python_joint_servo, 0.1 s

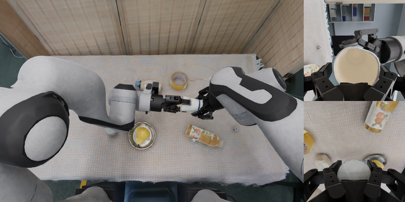R joints 4 -13 -7 -154 42 135 16, 402 -185 188, 5 50 -86, -99 11 0, 52. L joints 10 26 -31 -135 -97 106 27, 399 -147 205, -10 -100 1, -2 1 100, 85. Camera 134 -5 879, 39 1 -92, 3 -100 0
right.servo_j([0.070, -0.218, -0.127, -2.686, 0.738, 2.350, 0.280])
right.gripper.move(0.052)
left.servo_j([0.179, 0.451, -0.534, -2.361, -1.694, 1.845, 0.467])
left.gripper.move(0.085)

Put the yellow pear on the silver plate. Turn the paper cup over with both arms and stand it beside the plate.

right.gripper.move(0.051)
left.servo_j([0.168, 0.460, -0.534, -2.329, -1.681, 1.863, 0.413])
